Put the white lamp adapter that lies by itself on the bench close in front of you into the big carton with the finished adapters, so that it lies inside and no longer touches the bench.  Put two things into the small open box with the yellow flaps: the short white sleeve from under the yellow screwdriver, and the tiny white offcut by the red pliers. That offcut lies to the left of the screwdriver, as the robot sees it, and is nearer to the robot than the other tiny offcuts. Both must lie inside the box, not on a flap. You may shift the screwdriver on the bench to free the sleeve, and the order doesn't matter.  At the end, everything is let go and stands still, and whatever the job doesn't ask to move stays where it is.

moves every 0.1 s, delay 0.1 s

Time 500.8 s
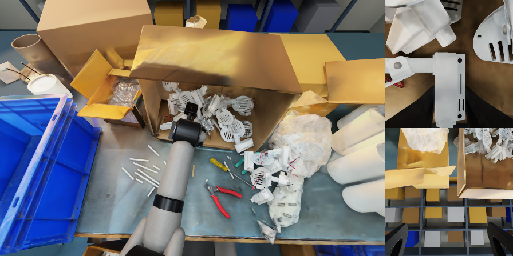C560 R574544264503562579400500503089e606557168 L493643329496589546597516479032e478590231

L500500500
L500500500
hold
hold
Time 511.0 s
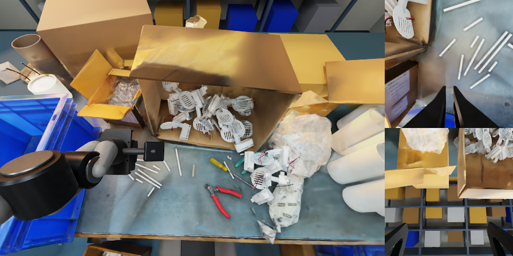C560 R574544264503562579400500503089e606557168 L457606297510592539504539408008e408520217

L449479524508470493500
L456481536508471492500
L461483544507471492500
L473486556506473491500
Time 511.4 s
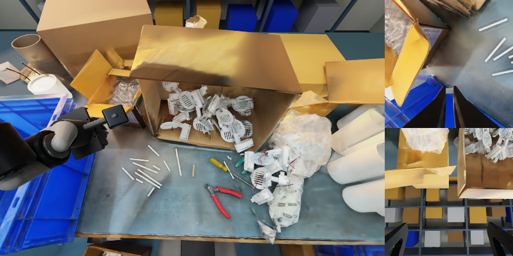C560 R574544264503562579400500503089e606557168 L437598310500585552546546424008e407520216

L489488563505476489500
L502494567503481489500
L510498567502484490500
L517508562501488491500e542536550
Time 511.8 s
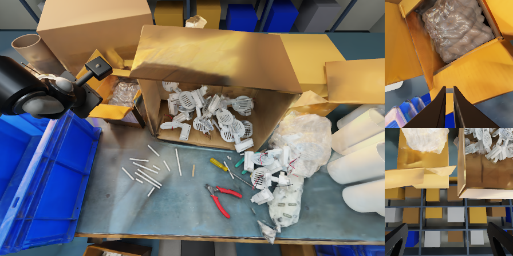C560 R574544264503562579400500503089e606557168 L428594336491582556574543449008e414531231

L521513558502491491500e549529547
L521525545501494493500
L520535535500497495500
L520534526500500496500
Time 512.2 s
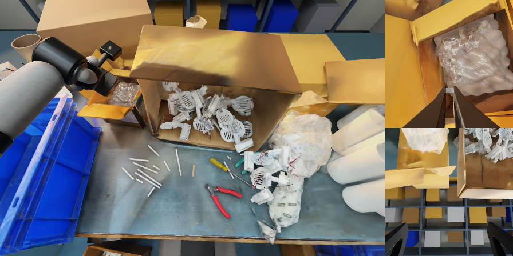C560 R574544264503562579400500503089e606557168 L430603356489582556584538461008e431541247

L518530521
L514520515
L514513510
L512503508
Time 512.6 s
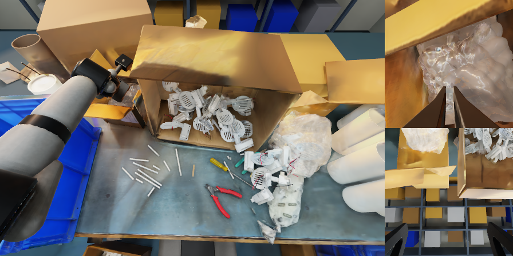C560 R574544264503562579400500503089e606557168 L432616362490583555585536461008e446545255

L509498504
L506495503
L503494504
L503495503
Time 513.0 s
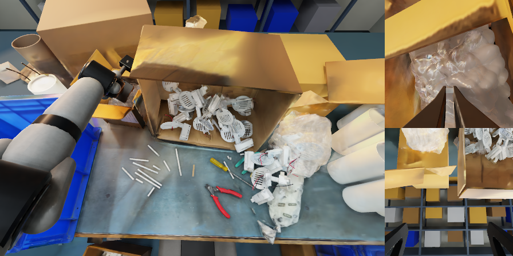C560 R574544264503562579400500503089e606557168 L435617363492583555585535461008e449545256

L503494504
L502495503
L501497502
L501499501
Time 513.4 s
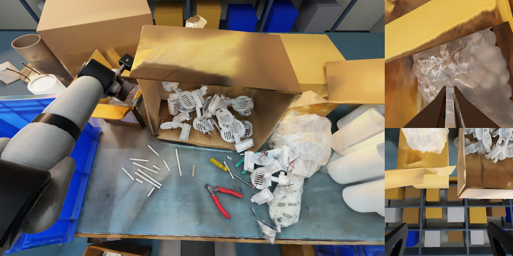C560 R574544264503562579400500503089e606557168 L434616363491582556585536461008e449544256

hold
hold
L501500500500499500526
L500500500500499500526
L500500500500500500516
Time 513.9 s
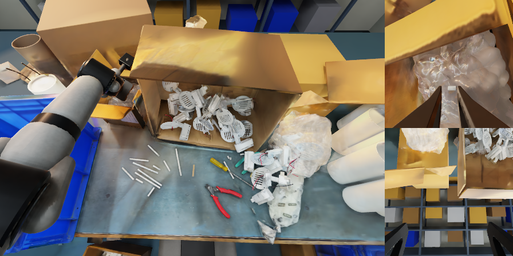C560 R574544264503562579400500503089e606557168 L435616364492582556585535461024e449544256

hold
hold
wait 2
L498488496
L497476492
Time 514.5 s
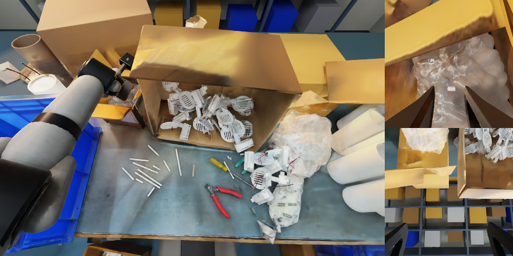C560 R574544264503562579400500503089e606557168 L436616363493583556585534460033e447544255

L488456482501500503500
L479444472501501504500
L477454454500505506500
L476466441499507508500
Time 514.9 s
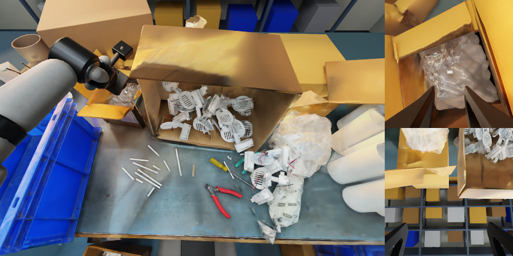C560 R574544264503562579400500503089e606557168 L437599355496582557583535456033e431537247

L481488430497511510500
L483501428497513511500
L495509429496516511500e469476450
L506510432496519510500e478476455
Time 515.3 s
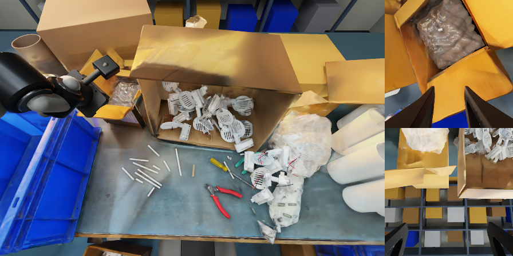C560 R574544264503562579400500503089e606557168 L433593329495582556568544442033e412525228

L524514441494523510500
L537520446492525510500
L551517465492526509500
L562515477492526507500
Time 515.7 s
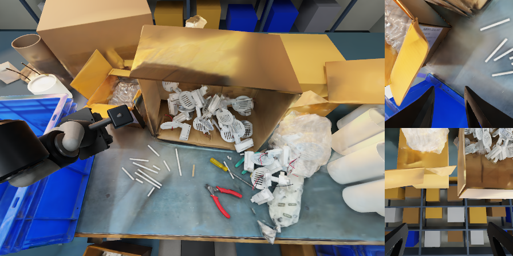C560 R574544264503562579400500503089e606557168 L443600306500587549538546420033e408520217

L567517488492525506500
L571519492490525505500
L571518497491524505500
L567517499492523506500
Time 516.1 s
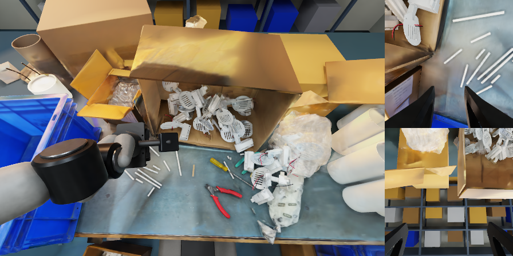C560 R574544264503562579400500503089e606557168 L470608300508593536503536407033e414525227

L569519498491523506500
L570519498491524506500e539520539
L572519497491524505500e543522535
L571523495491523505500
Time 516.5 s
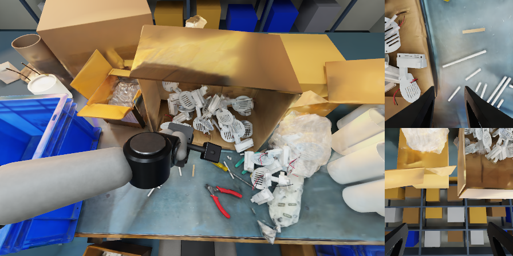C560 R574544264503562579400500503089e606557168 L495615300507597522470524407033e428531242

L561534495492520504500
L553540497493517503500
L535542499494511503500
L522540499496507502500
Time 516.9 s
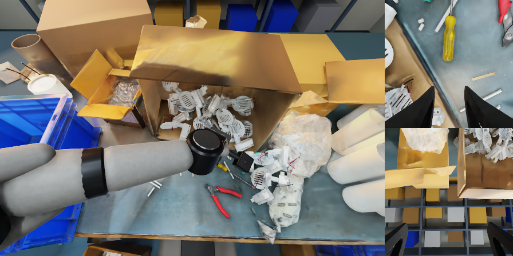C560 R574544264503562579400500503089e606557168 L517628300506599511447513416033e445540252

L514530498498505501500
L508522498498503501500
L505511498
L503504499
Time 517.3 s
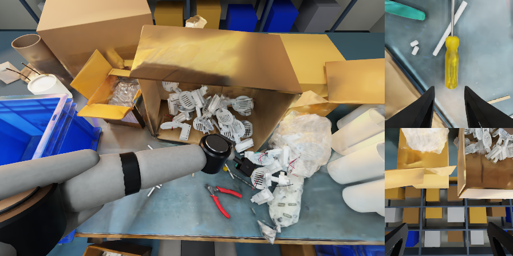C560 R574544264503562579400500503089e606557168 L522639300505600508443509419033e453547253

hold
hold
hold
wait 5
L497509501
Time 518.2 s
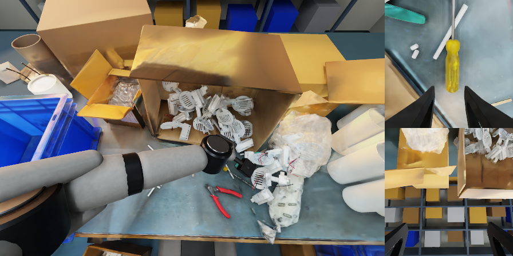C560 R574544264503562579400500503089e606557168 L523639300505600507442509419033e454548253

L494518502
L495521501
L500518500
L504508500
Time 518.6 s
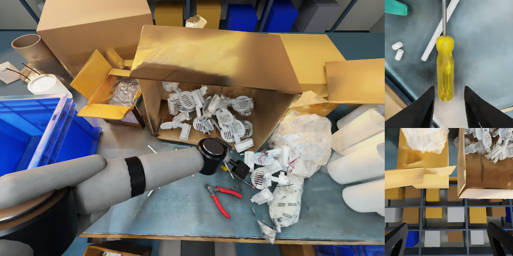C560 R574544264503562579400500503089e606557168 L520646300503600506442507419033e455551252

L504502500
L502499501
L501499502
L501498502
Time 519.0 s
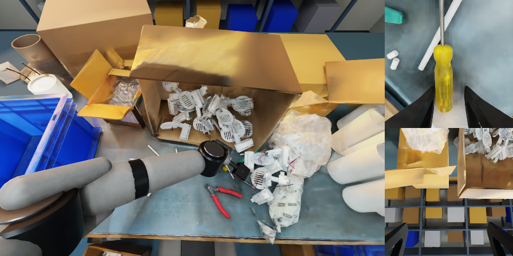C560 R574544264503562579400500503089e606557168 L521648300504600506442507419033e456552252

L500498502
L500499502
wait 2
L500500500501500499494
L500500500501500499494
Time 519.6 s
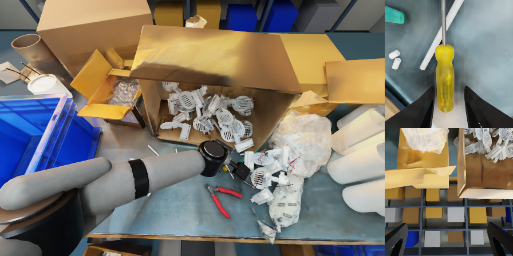C560 R574544264503562579400500503089e606557168 L521648300504600507442508419032e456552252

L500500500500500500489
L500499500500500500489
L500500499500500500489
L500500499500500500491
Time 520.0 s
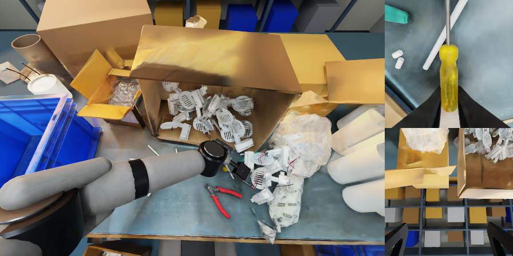C560 R574544264503562579400500503089e606557168 L521648300505600507442509419018e456552252

L500500499500500500494
L500500500500500500494
L500500500500500500504
hold
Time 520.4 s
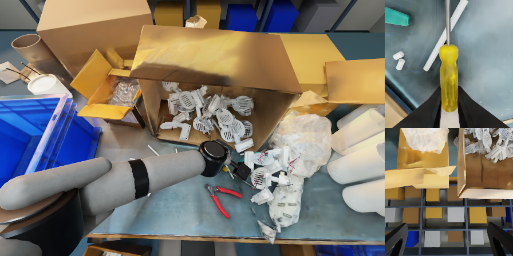C560 R574544264503562579400500503089e606557168 L522648300505600507442509419017e455552252

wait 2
L497496502
L494491504
L487482509500502500500
L482476511499504500500
L476482514500508500500
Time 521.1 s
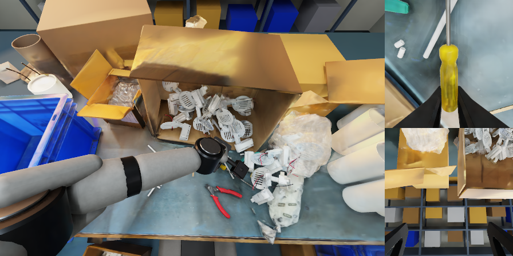C560 R574544264503562579400500503089e606557168 L519644301505600507439509421017e453549252

L474491514500511501500
L479508509500509501500
L484519507500505501500
L493519503
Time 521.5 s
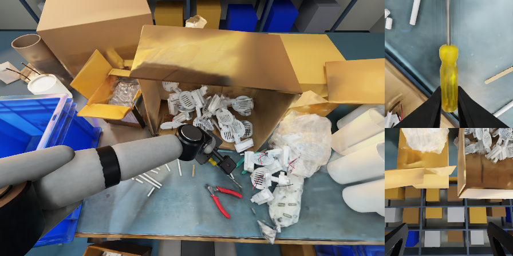C560 R574544264503562579400500503089e606557168 L510642306505600506429508430017e448545252

L500516500
L507506500
L506501501
L503499502
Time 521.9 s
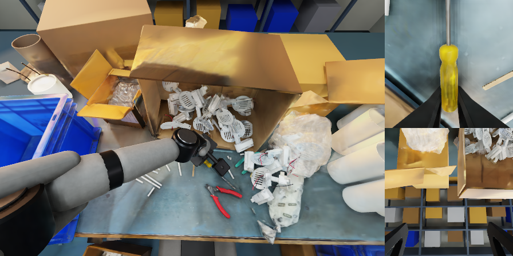C560 R574544264503562579400500503089e606557168 L508648305504600505429507430017e449548252

L502499503
L502499503
L502499503
L502500501
hold
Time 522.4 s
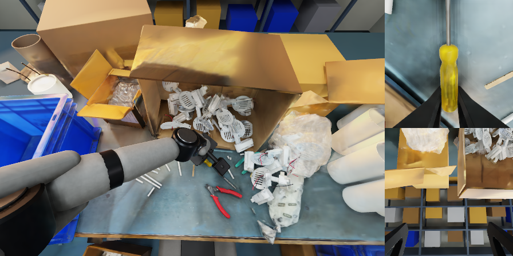C560 R574544264503562579400500503089e606557168 L508647306505600506429507430017e449548252

hold
hold
hold
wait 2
L500500500500500500514
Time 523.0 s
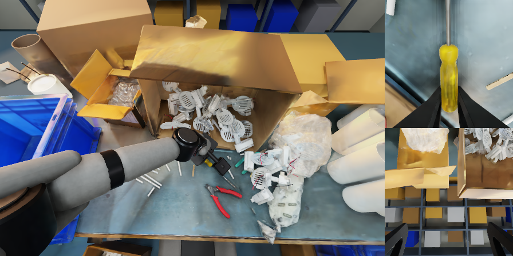C560 R574544264503562579400500503089e606557168 L509647306505600506429508430017e450548252

L500500500500500500513
L500500500500500500509
hold
hold
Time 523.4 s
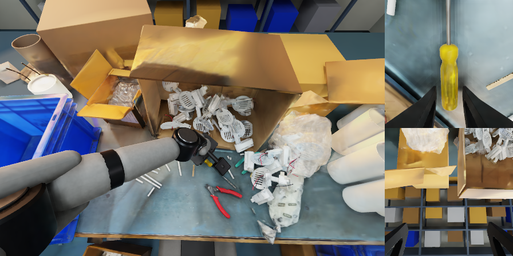C560 R574544264503562579400500503089e606557168 L509647306505600506429508430029e449548252

hold
L500488499
L501475499
L513473493499506501500
L518480489499510503500
L536491477497517505500
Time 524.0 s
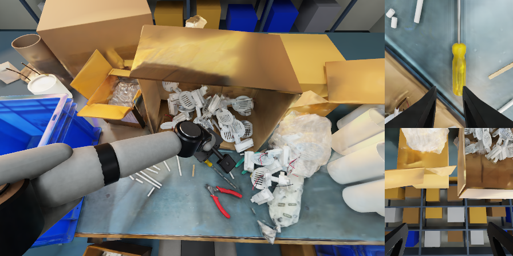C560 R574544264503562579400500503089e606557168 L512639306506600506426509433029e450544253

L554497466496523505500
L555501469497522503500
L540505477498517503500e527512503
L516514487498509504500e516515500
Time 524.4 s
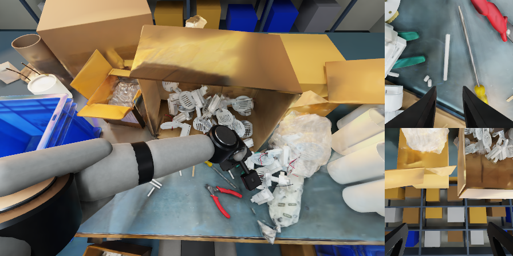C560 R574544264503562579400500503089e606557168 L532637295503600502410504456029e459545255

L504520492498503503500
L499511498
L499503499
hold
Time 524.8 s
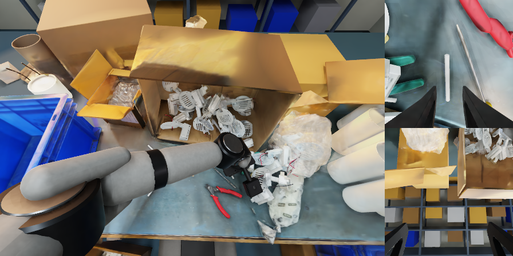C560 R574544264503562579400500503089e606557168 L533643293499600500408500461029e463549254

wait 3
L500502500500500500494
L500504501499500500494
L500505501500500500492
L499505502
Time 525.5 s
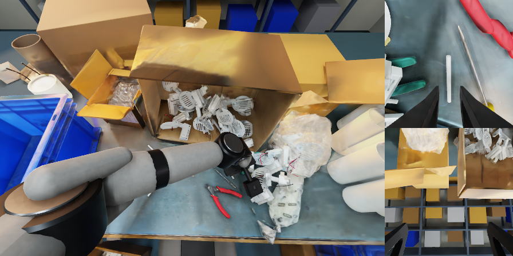C560 R574544264503562579400500503089e606557168 L534643293499600500408499461022e464549254

L499506501
L499506501
L500506501
L501506501500499500500
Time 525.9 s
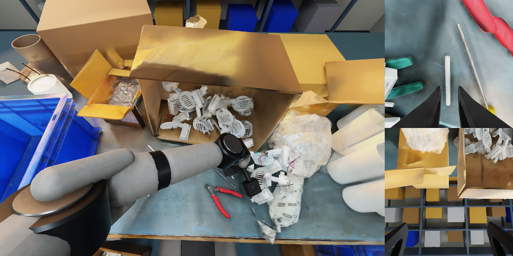C560 R574544264503562579400500503089e606557168 L533645293499600500408499461019e465550254

L501506501
L501505501
L500505502
L500504501
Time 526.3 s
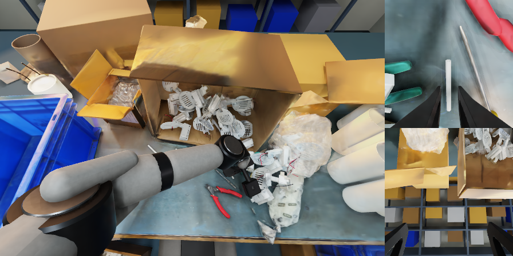C560 R574544264503562579400500503089e606557168 L534647293498600500408498460019e466551254

L500505501
L501505501
L501506500
L500500500
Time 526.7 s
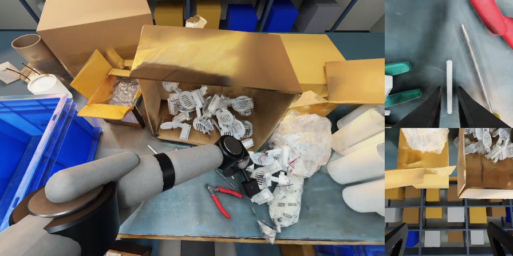C560 R574544264503562579400500503089e606557168 L534648294498600500408498461018e466552254

L500500500
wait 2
L498503500500500500495
L498505500500500500495
L499504499500500500494
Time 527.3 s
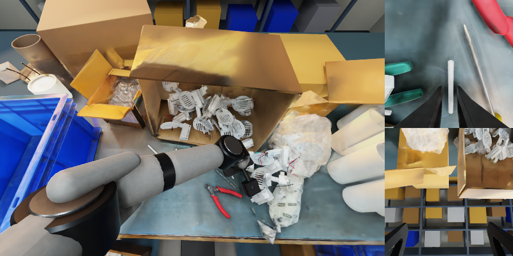C560 R574544264503562579400500503089e606557168 L534648294499600500408499461014e467552254

L498504499500500501495
L497504499499500501495
L497503499499499501495
L497503498500500500495
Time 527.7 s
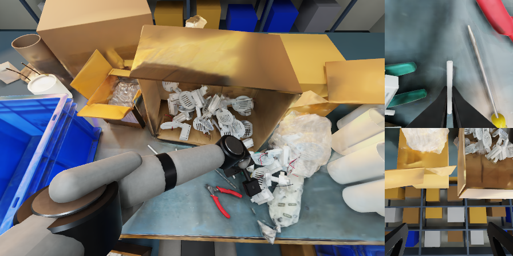C560 R574544264503562579400500503089e606557168 L535648294499600501408500461004e467552254

L497503498
L498502499
L498502499
L498502499500499500507
L498502499
L498502499
L497490499
L495478498500498500500
L489456501502494499500
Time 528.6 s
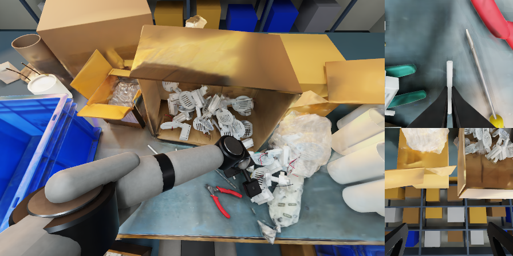C560 R574544264503562579400500503089e606557168 L535647293500600500408500460004e464551254

L483441504504491498500
L462446506506484497500
L445456508507477496500
L431470508508473495500e436479475
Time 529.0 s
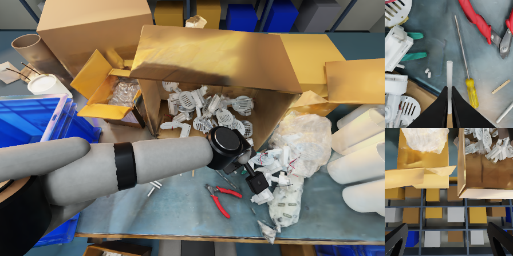C560 R574544264503562579400500503089e606557168 L527626293506600505416508446004e450540253

L428478508508472494500e439486468
L430481506508471493500
L431478508509470492500
L433477507509471492500
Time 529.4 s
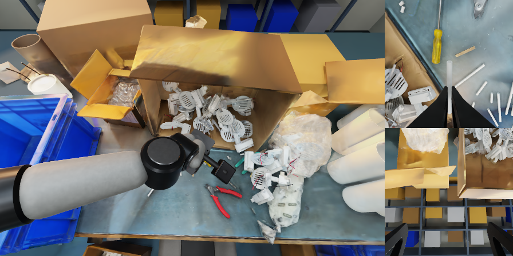C560 R574544264503562579400500503089e606557168 L500617295510598519445521419004e427533241

L431479507509471493500
L430479506509471493500
L432479505508471492500
L432480506508471493500
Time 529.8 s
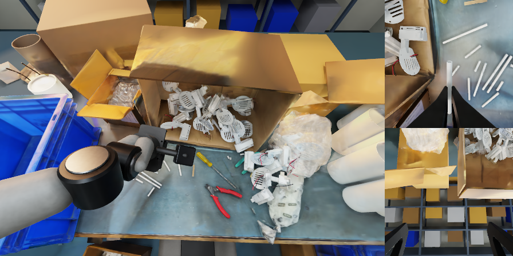C560 R574544264503562579400500503089e606557168 L474609299511593535484536408004e413527226

L432480507508471493500
L437481512507472492500
L440481518507472492500
L447482531507472492500
